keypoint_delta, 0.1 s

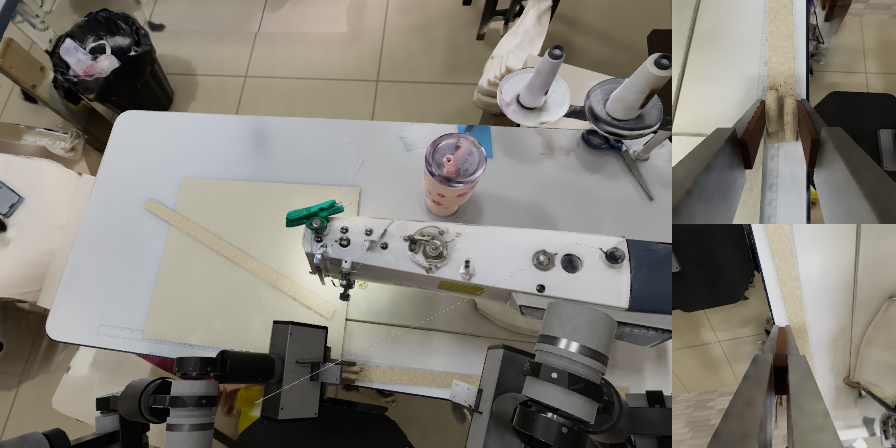R 127 696 -54, 0 100 1, 32 0 95, 0. L -83 764 -19, 57 82 -5, -9 1 -100, 22. Camera 781, -13 94 32, 99 13 0

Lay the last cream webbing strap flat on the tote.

R500500500500500500500500500 L500500500502500523498501478
